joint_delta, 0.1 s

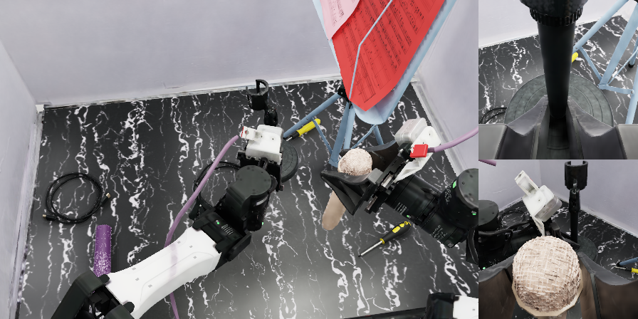R joints 64 49 66 -13 22 -1, 188 -71 419, 75 65 6, 65 -76 1, 48. L joints -51 80 55 21 -27 -5, 331 2 266, 91 -41 -7, -40 -91 6, 16. Camera -176 141 991, 56 -8 -82, -14 -99 1

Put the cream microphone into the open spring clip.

R499499502502499497458 L623458593428648552484
